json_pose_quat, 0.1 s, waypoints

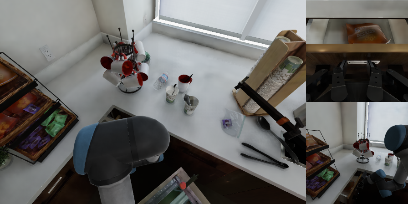R 602 88 -64, 57 36 -74, 54 -84 0, 40. Camera 147 4 817, 52 -30 -80, -49 -87 0
{"arm": {"position": [0.602, 0.088, -0.064], "rotation": [0.100, -0.896, -0.260, -0.345], "gripper": 0.040}}

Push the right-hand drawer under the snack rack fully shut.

{"arm": {"position": [0.615, 0.096, -0.065], "rotation": [0.102, -0.896, -0.262, -0.344]}}
